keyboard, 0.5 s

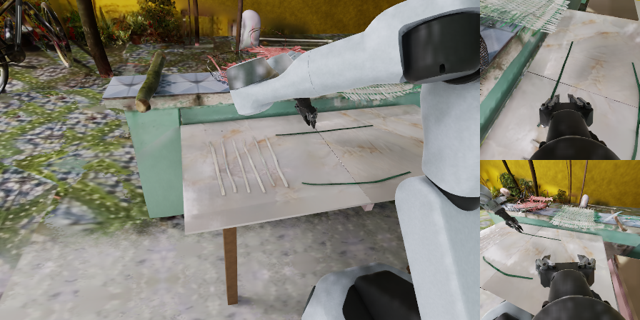R 747 468 851, -39 58 71, 88 1 48, 90. L 289 586 990, 39 89 23, 52 -1 -85, 28. Camera 655, 0 61 79, 100 0 0

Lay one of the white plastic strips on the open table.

L> a80 f1 s72 q34
